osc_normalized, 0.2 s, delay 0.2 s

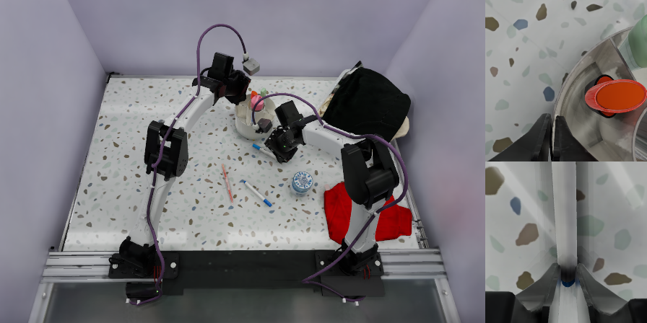R 358 -121 21, 21 30 -93, 83 -56 0, 12. L 574 6 96, 51 -61 -61, -77 -64 0, 3. Camera -149 42 945, 47 -3 -88, -1 -100 3

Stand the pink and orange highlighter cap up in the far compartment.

[-0.064, 0.204, -0.058, -0.005, 0.047, -0.067, 1.00, 0.000, 0.000, 0.000, 0.000, 0.000, 0.000, 1.00]
